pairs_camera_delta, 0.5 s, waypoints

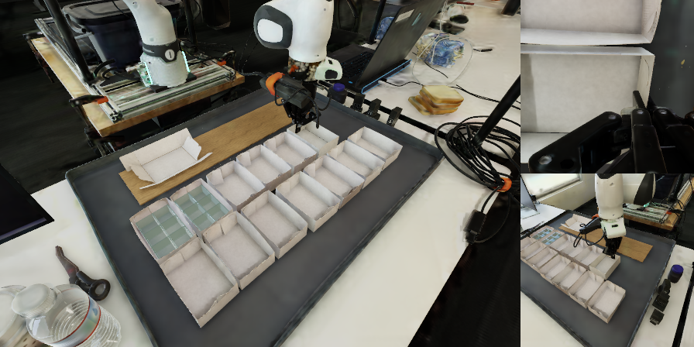R 112 -135 762, -1 69 72, -67 -54 51, 2. Camera 469, 1 -70 -72

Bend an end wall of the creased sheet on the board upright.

position x=+0 y=+0 z=+0 rotation rx=+0.1 ry=-0.3 rz=-0.1 grip=+28
